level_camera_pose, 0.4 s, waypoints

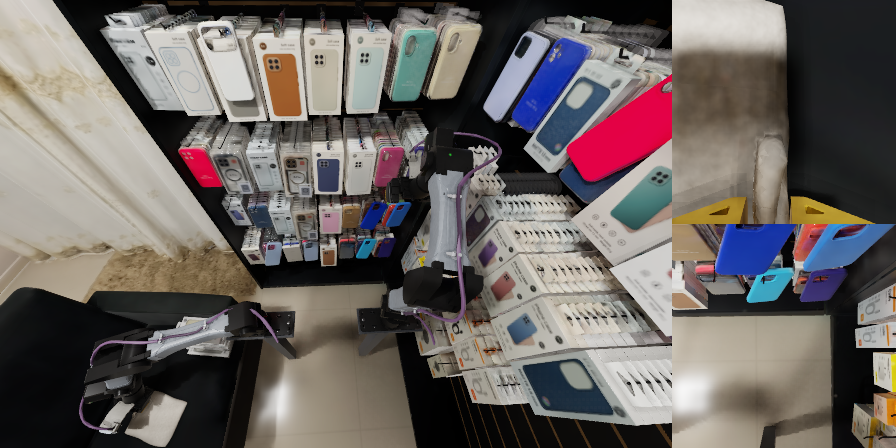R 231 481 470, -1 88 48, 100 -1 4, 93. L -705 1073 -51, -22 87 -45, -97 -16 17, 9. Camera 1092, 2 80 60, 100 -2 0
R558620368499588548600499504093 L324768237478587455403484517009

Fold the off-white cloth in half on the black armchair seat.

L326757237483588455402489517004
